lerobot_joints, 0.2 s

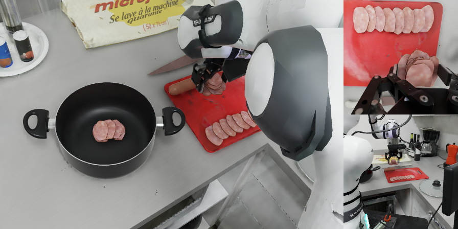R joints -7 27 5 -110 -5 138 -26, 627 -27 112, 0 0 -100, -44 90 0, 75. Camera 9 199 857, 57 -12 -81, -6 -99 10
{"j1.pos": -7.4, "j2.pos": 26.6, "j3.pos": 5.1, "j4.pos": -110.4, "j5.pos": -4.9, "j6.pos": 137.6, "j7.pos": -25.5, "grip.pos": 86}

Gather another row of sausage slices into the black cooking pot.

{"j1.pos": -4.8, "j2.pos": 18.6, "j3.pos": 6.2, "j4.pos": -118.1, "j5.pos": -4.6, "j6.pos": 136.7, "j7.pos": -21.0, "grip.pos": 42}
